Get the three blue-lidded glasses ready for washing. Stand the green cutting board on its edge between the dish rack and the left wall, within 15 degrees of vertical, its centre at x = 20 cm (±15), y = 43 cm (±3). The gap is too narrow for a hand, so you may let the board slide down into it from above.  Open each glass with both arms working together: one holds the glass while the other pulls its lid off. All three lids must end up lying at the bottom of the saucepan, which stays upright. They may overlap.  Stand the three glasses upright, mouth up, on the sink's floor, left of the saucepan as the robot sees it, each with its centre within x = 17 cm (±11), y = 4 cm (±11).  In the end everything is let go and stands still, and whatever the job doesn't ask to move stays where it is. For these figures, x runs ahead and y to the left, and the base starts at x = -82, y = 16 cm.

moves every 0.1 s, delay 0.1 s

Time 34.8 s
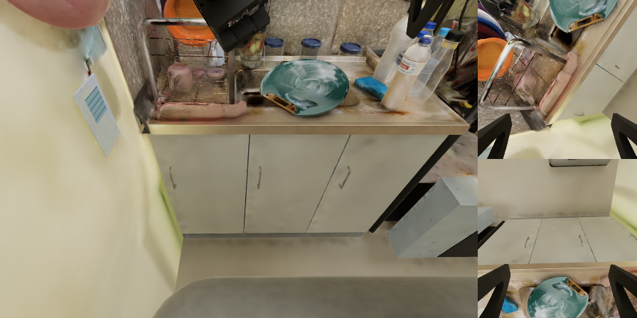C546 R560529323499600501400499502089e576483251 L497533354515564575553559439090e454482244

B516488503
B516488503
B516488503
B516489503
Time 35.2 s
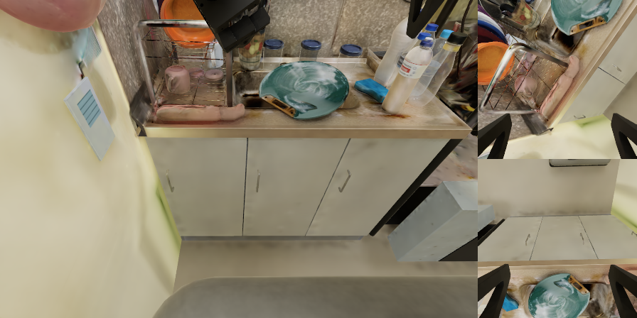C546 R562522325499600501400499501089e578476254 L498526356514564576553559440090e456475246

B516489504
B515489504
B515489503
B515488503
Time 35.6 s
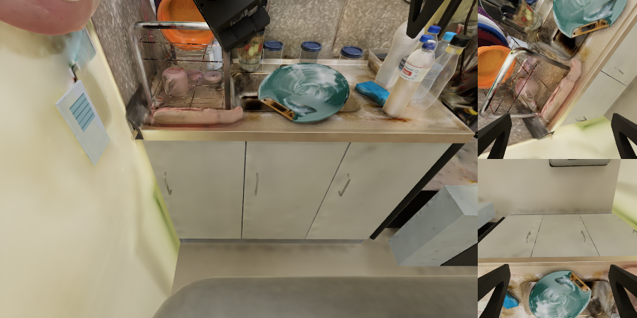C546 R565520324499600501400499502089e581474252 L502524355515564575553559439090e459473245

B516488503
B516488503
B516488503
B516489503
